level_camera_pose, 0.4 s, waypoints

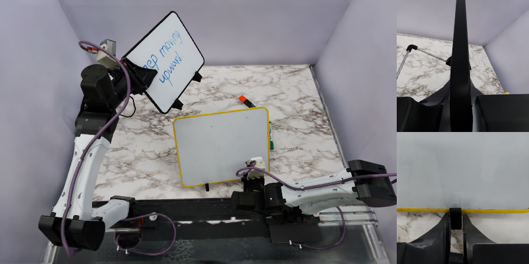R 189 911 301, -12 58 80, 99 -2 16, 13. L -145 540 518, 42 7 91, 74 -61 -29, 13. Camera 956, 0 87 50, 100 0 0
R547728325488558580599498516013 L464635380542507591574439471013

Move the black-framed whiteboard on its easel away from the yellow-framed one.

R535725340487554583599499516000 L466625378545504589572439467000
